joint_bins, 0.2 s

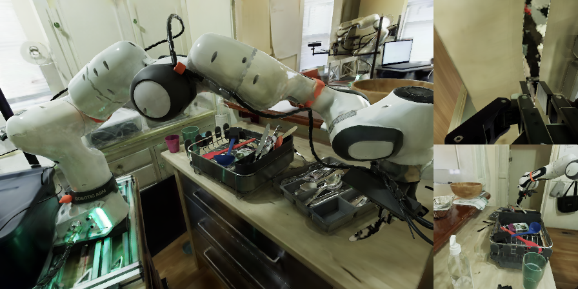R joints -36 63 5 -58 9 129 -41, 703 -419 69, 22 7 -97, -3 100 6, 14. Camera 179 -651 515, 30 85 -43, 92 -38 -10

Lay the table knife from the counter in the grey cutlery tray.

127 128 129 129 127 127 129 1
